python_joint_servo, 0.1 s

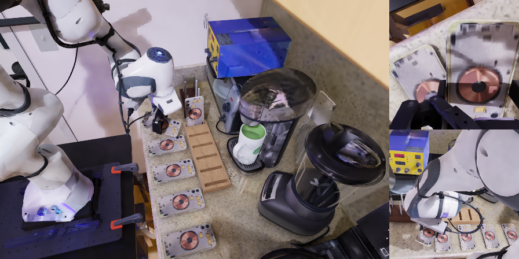R joints -29 -1 57 -157 24 155 30, 345 198 60, -6 16 -99, 43 90 11, 76. Camera 324 -455 749, 15 65 -75, 97 -23 0
arm.servo_j([-0.504, -0.020, 0.996, -2.737, 0.420, 2.709, 0.520])
arm.gripper.move(0.076)

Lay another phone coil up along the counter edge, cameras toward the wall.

arm.servo_j([-0.338, 0.161, 0.874, -2.678, -0.259, 2.806, 0.897])
arm.gripper.move(0.035)
